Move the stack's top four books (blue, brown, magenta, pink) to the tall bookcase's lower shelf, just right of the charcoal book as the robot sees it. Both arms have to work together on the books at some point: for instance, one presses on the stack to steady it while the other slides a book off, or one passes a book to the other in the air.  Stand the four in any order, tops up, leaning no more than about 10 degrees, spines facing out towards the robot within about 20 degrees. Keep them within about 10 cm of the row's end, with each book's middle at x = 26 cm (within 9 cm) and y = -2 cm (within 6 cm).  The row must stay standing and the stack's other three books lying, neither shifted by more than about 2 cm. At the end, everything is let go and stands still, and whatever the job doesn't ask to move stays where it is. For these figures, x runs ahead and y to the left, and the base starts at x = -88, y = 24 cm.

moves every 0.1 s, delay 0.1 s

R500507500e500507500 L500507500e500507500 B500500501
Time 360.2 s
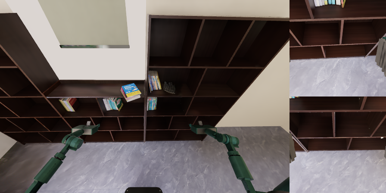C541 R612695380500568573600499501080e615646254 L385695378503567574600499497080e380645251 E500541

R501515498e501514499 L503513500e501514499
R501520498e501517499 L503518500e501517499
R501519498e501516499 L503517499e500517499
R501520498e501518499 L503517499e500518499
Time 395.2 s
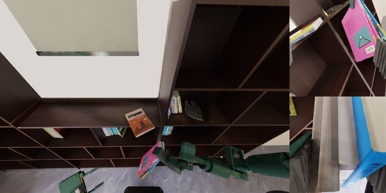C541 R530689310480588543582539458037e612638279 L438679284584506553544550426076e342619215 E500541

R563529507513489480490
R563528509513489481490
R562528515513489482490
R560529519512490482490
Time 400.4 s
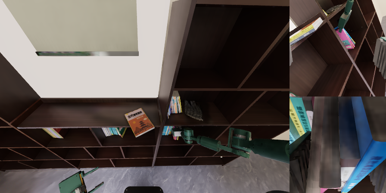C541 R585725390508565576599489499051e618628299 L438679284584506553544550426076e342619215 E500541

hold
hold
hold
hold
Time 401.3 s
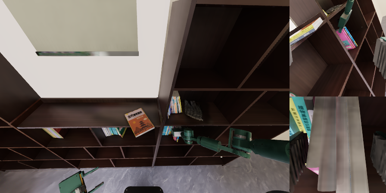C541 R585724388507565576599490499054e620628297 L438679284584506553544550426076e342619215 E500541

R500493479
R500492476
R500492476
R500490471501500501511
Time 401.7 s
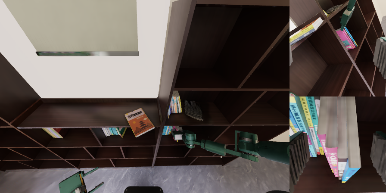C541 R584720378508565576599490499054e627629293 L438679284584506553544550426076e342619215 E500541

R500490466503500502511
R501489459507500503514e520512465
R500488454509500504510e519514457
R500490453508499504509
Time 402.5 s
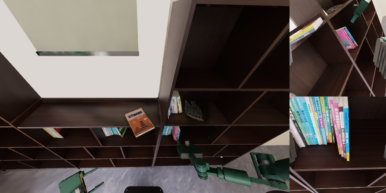C541 R584711348502550587600500498079e639635270 L438679284584506553544550425076e342619215 E500541

R500500497e501502493
hold
hold
hold
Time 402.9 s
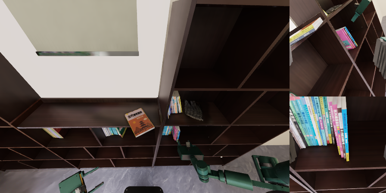C541 R584711347502550587600500498079e639635268 L438679284584506553544550426076e342619215 E500541

hold
hold
hold
hold
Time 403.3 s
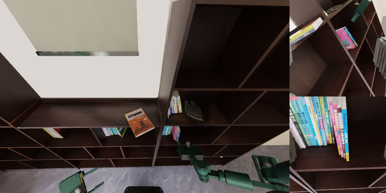C541 R584711347502550587600500498079e639635268 L438679284584506553544550426076e342619215 E500541

hold
hold
hold
hold
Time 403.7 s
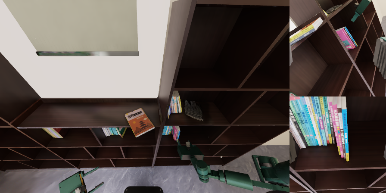C541 R584711347502550587600500498079e639635268 L438679284584506553544550426076e342619215 E500541

hold
hold
hold
hold
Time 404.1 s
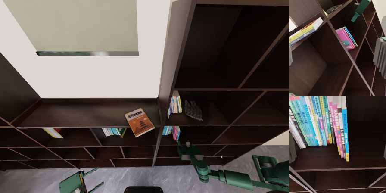C541 R584711347502550587600500498079e639635268 L438679284584506553544550426076e342619215 E500541

done
